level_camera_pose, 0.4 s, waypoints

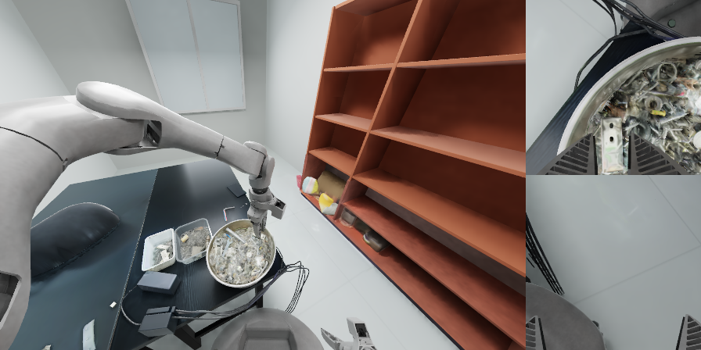R 307 852 151, 2 87 50, 100 -2 -1, 119. L -9 559 403, 0 100 0, -44 0 -90, 28. Base. Camera 675, 0 54 84, 100 0 0
R577713288502587550600498499119 L498640351500600500456500410028 B500500500

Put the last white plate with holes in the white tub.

L498644351500600500458500409030
